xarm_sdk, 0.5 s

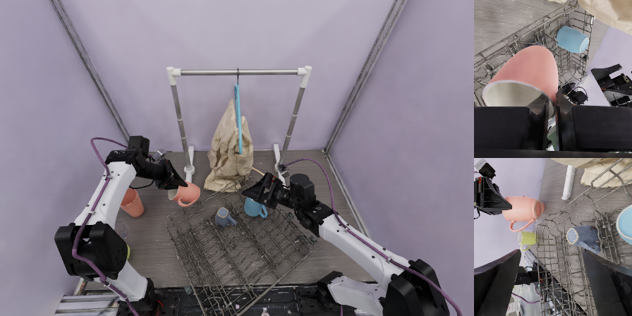R 295 -62 232, 60 74 -31, 21 -51 -83, 88. L 345 197 243, 31 -61 -73, 27 -68 68, 8. Camera -90 10 851, 68 -3 -73, -4 -100 0
right.set_servo_cartesian([295.4, -61.7, 232.3, -110.2, -27.7, -29.5])
right.set_gripper_position(843)
left.set_servo_cartesian([345.2, 197.0, 242.8, 136.9, -2.7, 23.9])
left.set_gripper_position(81)

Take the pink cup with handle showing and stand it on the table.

right.set_servo_cartesian([319.7, -82.9, 186.3, -134.1, -44.4, -18.4])
right.set_gripper_position(848)
left.set_servo_cartesian([383.6, 268.4, 212.7, 161.4, -4.1, 26.1])
left.set_gripper_position(0)
